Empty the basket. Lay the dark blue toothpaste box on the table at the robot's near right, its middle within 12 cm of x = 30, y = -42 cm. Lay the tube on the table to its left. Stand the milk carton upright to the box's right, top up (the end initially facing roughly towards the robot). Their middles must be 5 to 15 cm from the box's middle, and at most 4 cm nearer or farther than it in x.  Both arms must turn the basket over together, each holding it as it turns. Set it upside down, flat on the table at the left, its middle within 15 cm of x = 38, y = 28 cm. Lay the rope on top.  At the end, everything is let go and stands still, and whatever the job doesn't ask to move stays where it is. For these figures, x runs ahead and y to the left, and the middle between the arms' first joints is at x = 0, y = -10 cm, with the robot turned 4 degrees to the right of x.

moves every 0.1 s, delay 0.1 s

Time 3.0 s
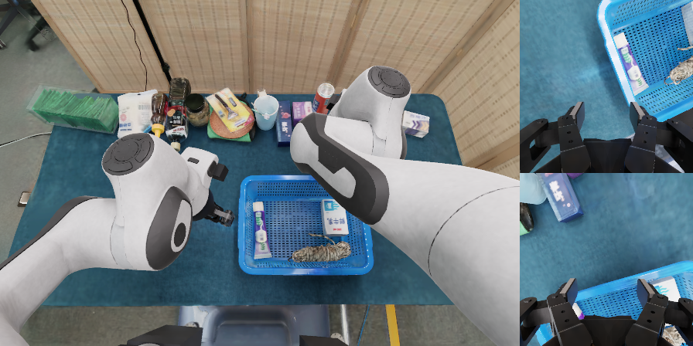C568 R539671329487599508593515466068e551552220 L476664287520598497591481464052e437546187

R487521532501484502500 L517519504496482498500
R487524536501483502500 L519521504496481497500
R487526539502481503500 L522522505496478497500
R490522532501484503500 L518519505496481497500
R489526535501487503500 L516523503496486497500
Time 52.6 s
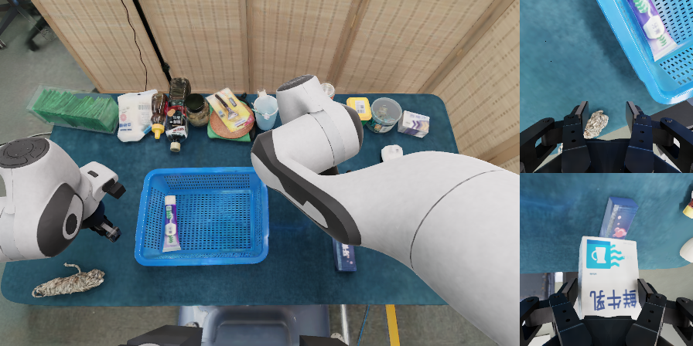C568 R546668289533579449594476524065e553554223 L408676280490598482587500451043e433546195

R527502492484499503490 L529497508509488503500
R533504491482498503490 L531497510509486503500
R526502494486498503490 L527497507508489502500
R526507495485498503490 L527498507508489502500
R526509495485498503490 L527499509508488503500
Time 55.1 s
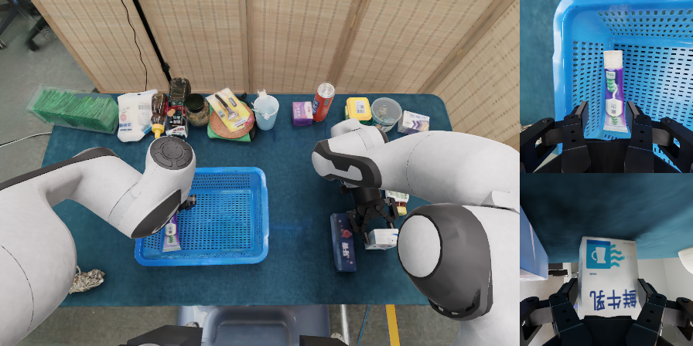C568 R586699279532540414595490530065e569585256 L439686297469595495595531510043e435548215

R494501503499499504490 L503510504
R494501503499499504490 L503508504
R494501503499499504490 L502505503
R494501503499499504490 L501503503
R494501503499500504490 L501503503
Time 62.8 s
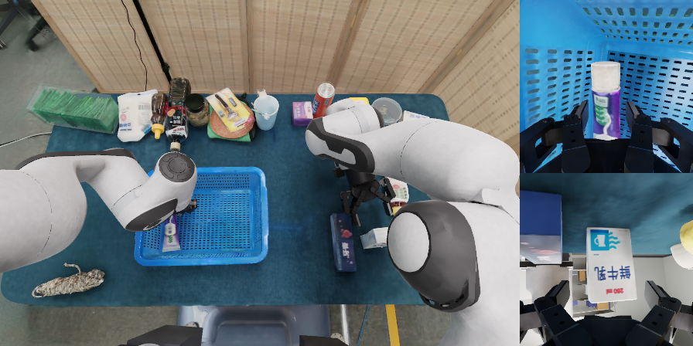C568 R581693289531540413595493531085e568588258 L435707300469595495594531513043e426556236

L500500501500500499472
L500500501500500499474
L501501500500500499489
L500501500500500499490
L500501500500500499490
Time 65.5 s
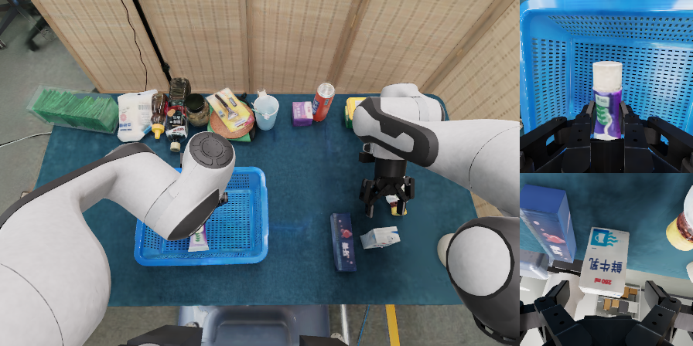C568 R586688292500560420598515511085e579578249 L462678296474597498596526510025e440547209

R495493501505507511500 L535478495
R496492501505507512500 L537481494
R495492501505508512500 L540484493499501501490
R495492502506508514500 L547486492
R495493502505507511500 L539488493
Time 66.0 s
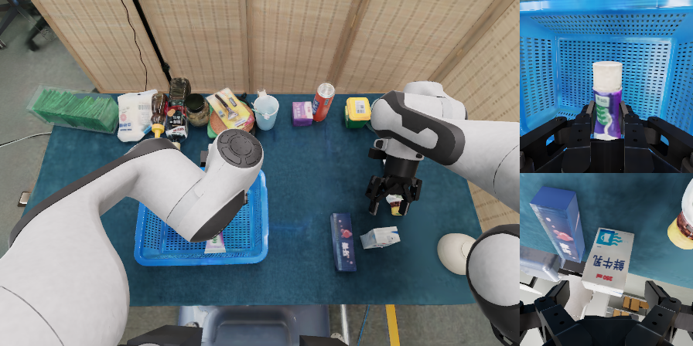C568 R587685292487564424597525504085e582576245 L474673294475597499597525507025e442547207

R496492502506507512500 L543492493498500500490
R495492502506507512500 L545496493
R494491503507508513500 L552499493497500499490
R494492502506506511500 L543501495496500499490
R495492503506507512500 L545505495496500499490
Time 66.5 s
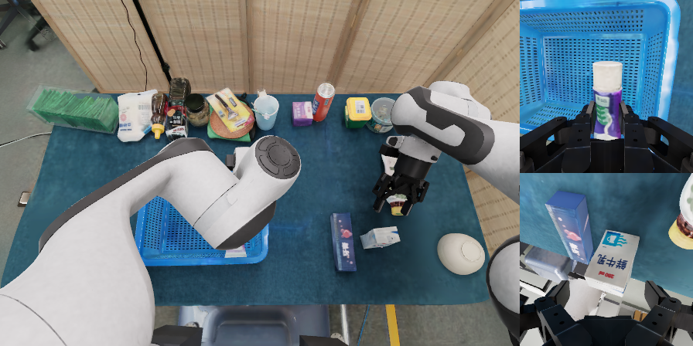C568 R588684293475566429594535499085e585574242 L488670291476597501597524506025e443547208

R495491503506507512500 L546508496497500500490
R496491504507508514500 L551510496
R496492504506507511500 L541508498
R496492504507507511500 L541512499498501501490
R496491504507507512500 L541516501
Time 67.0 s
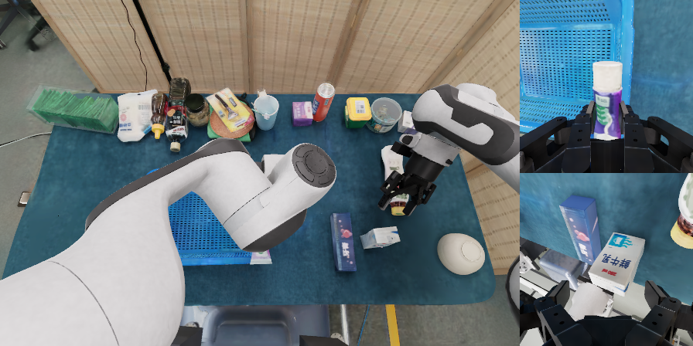C568 R589682293463567436589544494085e588572239 L503672288479598500598521505025e444549215

R495490505508508513500 L545520501499502501490
R495491504506506511500 L537518502
R496491505507507511500 L539523502
R496490505507507512500 L539527503
R496489506508508513500 L542531503500501501490
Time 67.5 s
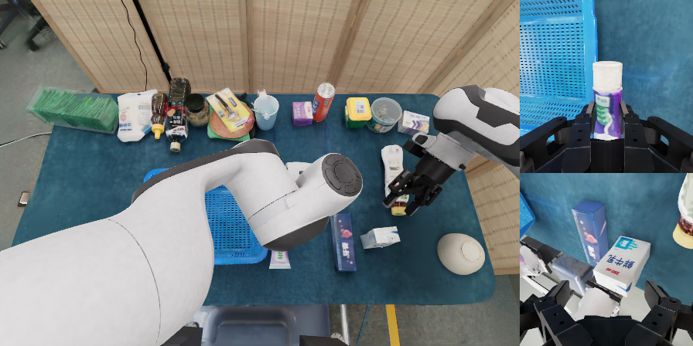C568 R590680294451566443584553491085e590571236 L515677286480598499598520503025e446552225

R496491505507507511500 L534527504
R497490505507507511500 L535530504
R497490506508507512500 L536532505
R496489507508508513500 L541535505501501501490
R496490506507507510500 L534529505
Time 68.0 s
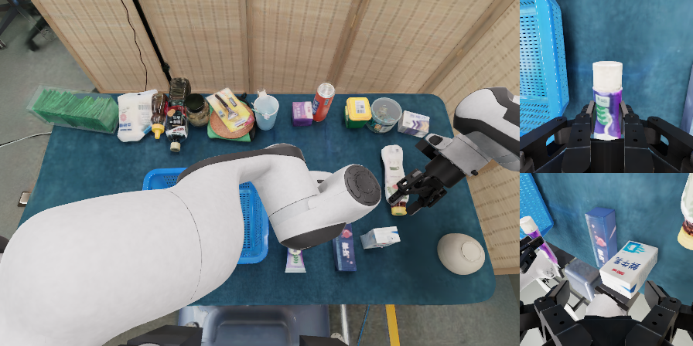C568 R591677295440564452577563488085e593571233 L525686284481598498598519502025e450558236

R498489506508508512500 L533533505
R497488507509508513500 L530533506502501501490
R498488507509508513500 L528532508
R499488507509508513500 L523532507
R499487507509508513500 L518531507502501502490
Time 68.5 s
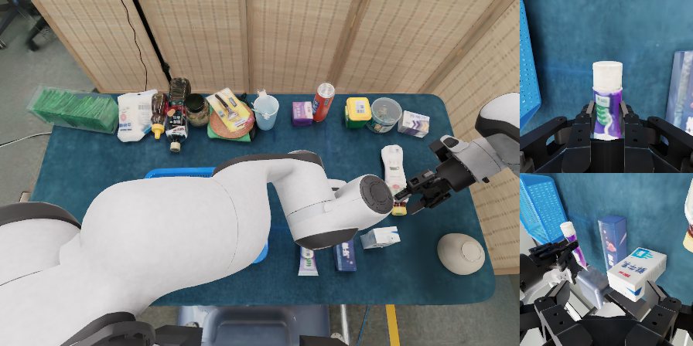C568 R592675296430560462568572486085e596570230 L534695282482598497598518500025e456565244

R498487507508508512500 L513528508503500502490
R497489506506506510500 L510522509503500502490
R496490506506505508500 L508519509503500502490
R495490506505504508500 L507517509503500502490
R495490506505503508500 L507517508504500502490
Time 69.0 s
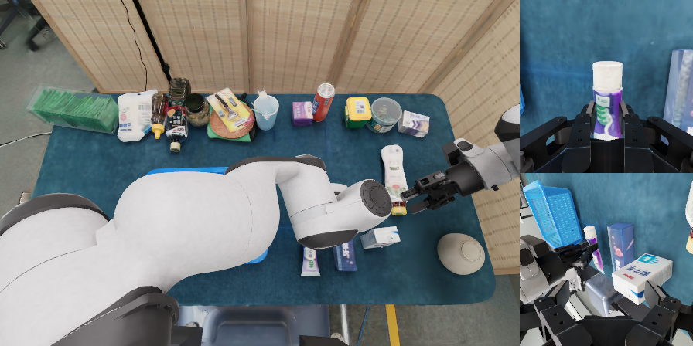C568 R593673296422555470561578486085e598570228 L537702282482598496598518500025e459570247

R496490506505503508500 L507518508504501502490
R496490506505504508500 L507519507503501502490
R497490506505504508500 L507519506503500502490
R496491505505503507500 L507517507503500502490
R496492504504502506500 L507514507503500502490
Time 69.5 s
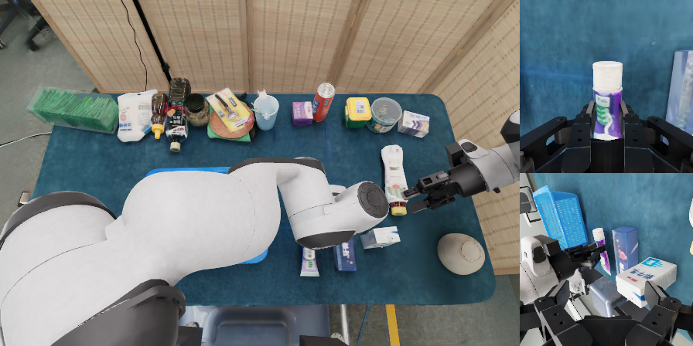C568 R593673297419553474557581486085e599570227 L537705282482598496598518500024e460571248

R496492505503502505500 L507511507504501502490
R495492505503501505500 L507510508504501502490
R495492505503501505500 L507509507504500502490
R497493504503501504500 L507509507503500502490
R499495502502501503500 L506508505502500502490
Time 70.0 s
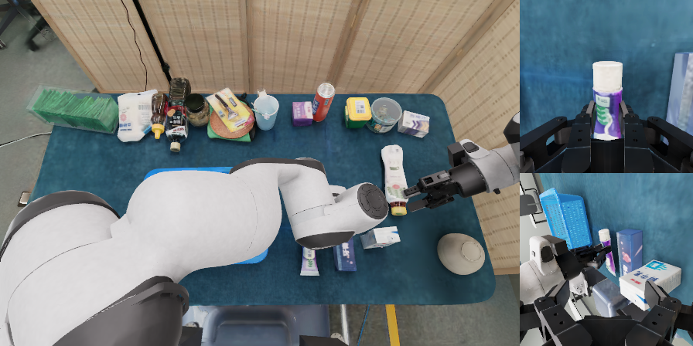C568 R592672297417551476555583487085e599570226 L537706283482598498598518500024e460572249

R501497501 L504507504
R501498500 L501504503
L499501502
L498501501
L498501500
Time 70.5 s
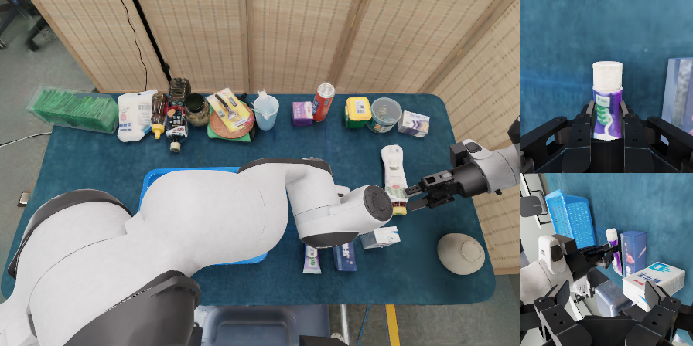C568 R592671298416549478553584488085e599570226 L539708284481598499598519500024e462574250

L497501499
L497501499
L497501499
L497501499
L497501499
L498501499
L498501499
L498501499
L498501499
L498501499
L498501499500500501526
L498501499500500501526
L498501499500500500526
L501499499500500499514
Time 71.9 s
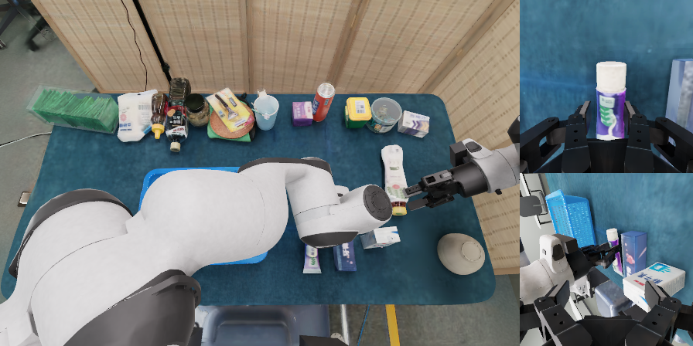C568 R592670298416550478553584488085e599570226 L538709285479598499598521500049e462575250

L504497499
L505495499
L505495499
L504495500
L503495500
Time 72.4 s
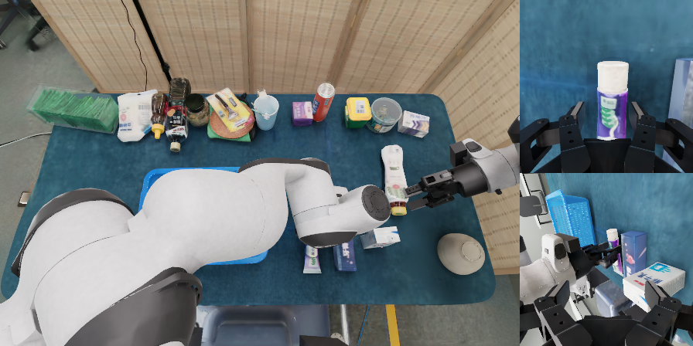C568 R592670298416550478553584488085e599570226 L538709284480598499598520500050e462575251

L501495500
L500495500
L499496501
R494502500 L497482500
R487503500500500501500 L496469500
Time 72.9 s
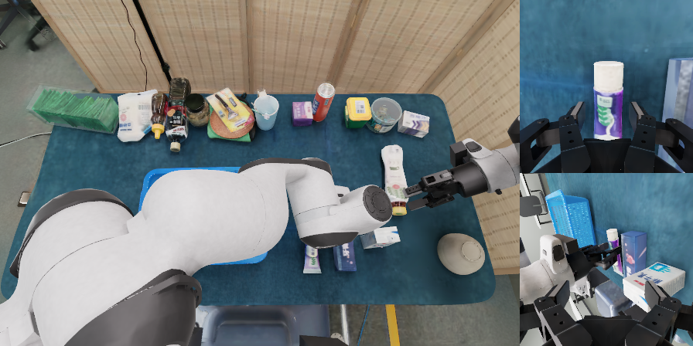C568 R592670298416550478553584488085e599570226 L539708285481598500598519500050e462574250

R479504500501501502500 L487460499499500496492
R473505499501501503500 L476455497498500493492
R470507498502501504500 L465454496497501491493
R476506497502501502500 L467468496497501492500
R474506497503502502460 L464471495497501491500
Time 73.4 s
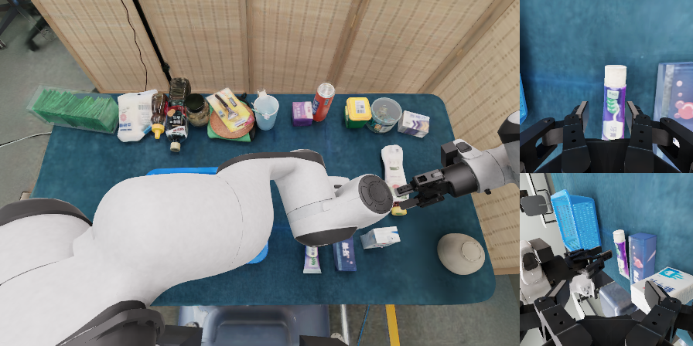C568 R586671298414546477549586488085e599570227 L537694287488599501599512500042e456566244

R471506497504502502460 L465472494496502489500
R466507496505502503460 L464469493496502487500
R471506495505501502475 L469475496498502490500
R470506495505501502491 L464476498499501490500
R468506495505502502500 L463476497499501488500
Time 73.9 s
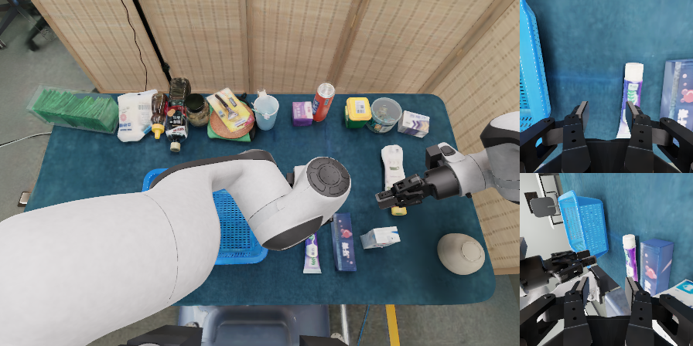C568 R577673298412542480545589489042e597569227 L526684287501600498600499499042e445555231

R465506496505502503500 L460474497499502486500
R472506495504502501500 L464480499501502490500
R471506495504501501500 L459483501503501491500
R469506495504502502500 L459484500502501489500
R465506495505502502500 L456484501501502486500
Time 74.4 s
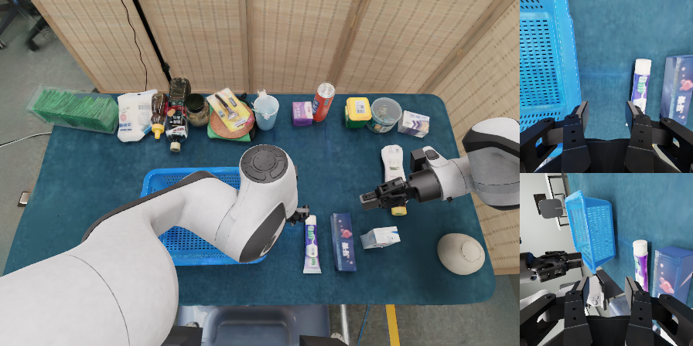C568 R567674298409538482540591490042e595568227 L514676287517598495599483498042e443549214

R472506495504502501500 L463488503502501490500
R471507494504501501500 L460491503501501490500
R469506495504502502500 L461492500500501488500
R465507495505502503500 L458494500499502486500
R472506495504501501500 L468495499500502489500
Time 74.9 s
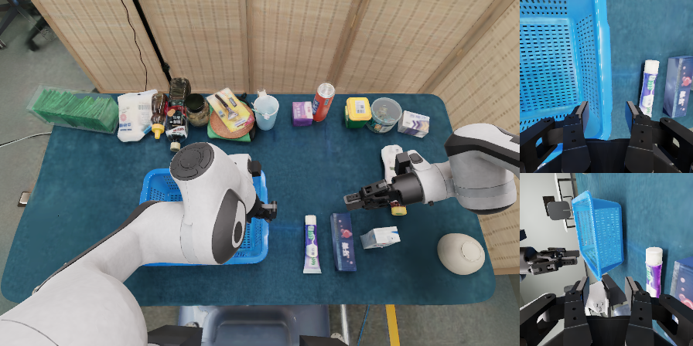C568 R557675298407534485535593492042e594567227 L499674288530595496595470498042e444547202

R471507494504501501500 L468495499500502488500
R470507495504502501500 L469494498499502486500
R466507496505502502500 L464493499499502484500
R472506495504502501500 L471493499500501487500
R471507494504501501500 L469493501500501486500
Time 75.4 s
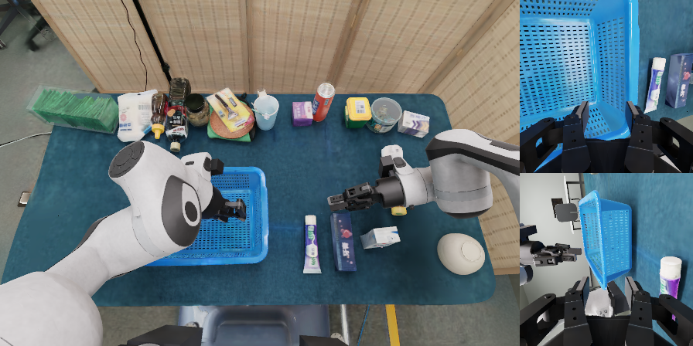C568 R546677298406530487531595494042e593567228 L484674289542590494590457497042e441546200

R470507495504502502500 L468493501500501485500
R466508495504502503500 L463493502501502483500
R473508495504502502500 L472494503501501486500
R471509495504501502500 L471494504501501485500
R470510496504502502500 L471495505501501484500
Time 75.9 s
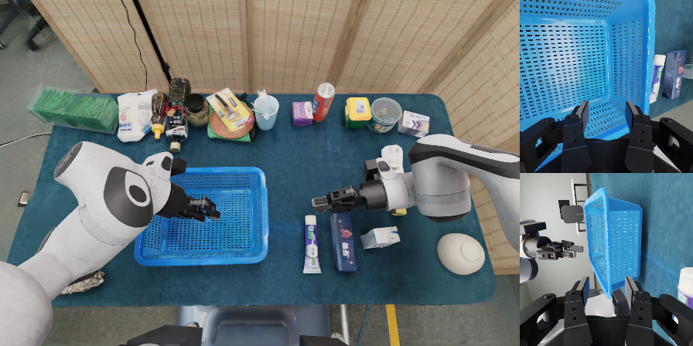C568 R537678297404526489527596496042e591567229 L469673289554584492584446497042e437546201

R466510497504502503500 L465496506501501482500
R472510497503502502500 L473498507501501485500
R472512496503501503500 L470500509500501484500
R472513497503501503500 L469501511500502484500
R470515498504502504500 L462500513499503482500
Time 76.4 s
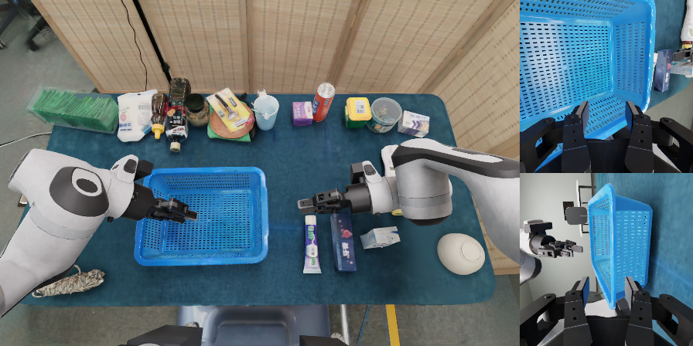C568 R528679296403524491524597498042e590567231 L456671288565575493575434497042e433546204

R475514498503502503500 L468502513500503486500
R477515498503501502500 L464503513499503486500
R479516498502501502500 L462504513500503485500
R479517499502501502500 L457502512500504483500
R483515499 L464503511500504486500
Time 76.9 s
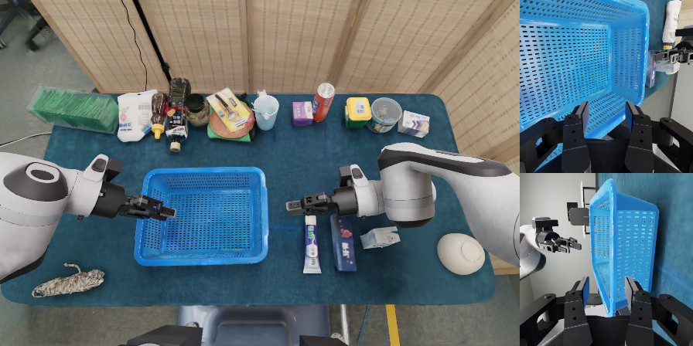C568 R520682296403522492522598500042e590569233 L444671290576564492565424498042e426547213

R487512498 L461504512500503486500
R491509499 L459504512500504485500
R493507500 L454503511500504483500
R494506500 L462503510501503486500
R494506500 L459506511501503486500
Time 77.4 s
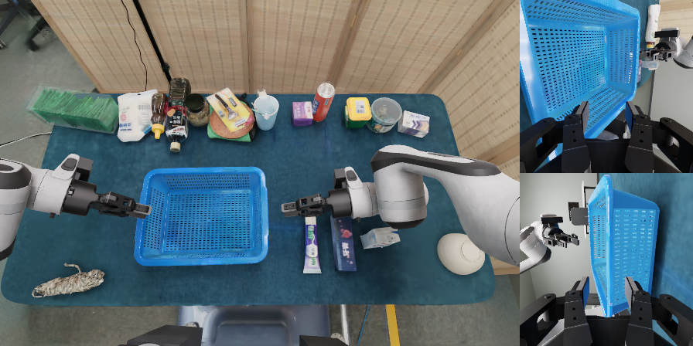C568 R518684296403521492521598500042e591571235 L430670291585552490552415498042e415551223

R494505499 L457508510501504485500
R496504499 L453507510501504483500
R498502499 L461507510501503486500
L464518509501503484500
R502499500 L471526508502504484500
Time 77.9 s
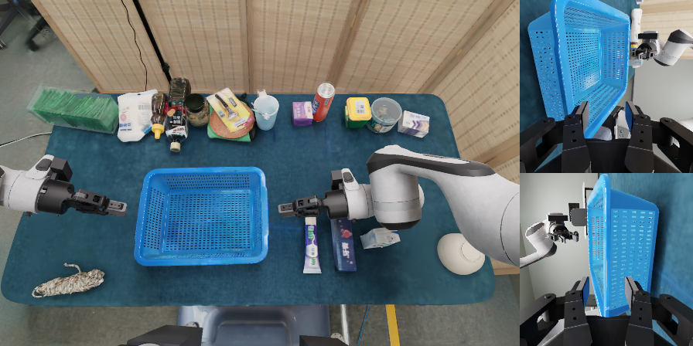C568 R516686296402521492521598501042e591572236 L416670293591539489539408499042e404559232

R502498500 L475529506502504483500
R502498500 L478528506502503485500
R502498500 L486526505502503488500
R502498500 L492521504503502491500
L497516503503502494500
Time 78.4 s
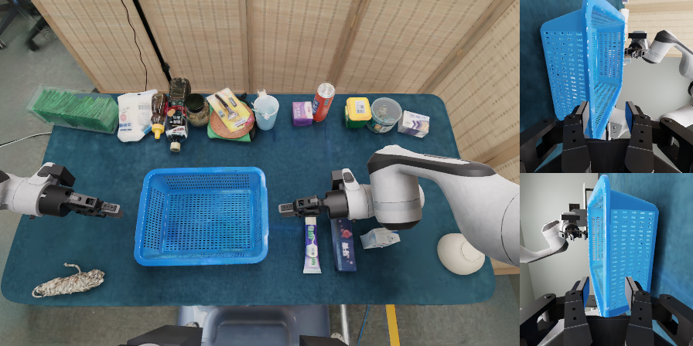C568 R517686296402520493520598501042e592572236 L410680294596525487525403500042e393570242

L500512503503502495500
L501509503503502496500
L501509504504502496500
L502511504504502496500
L502513504504502496500
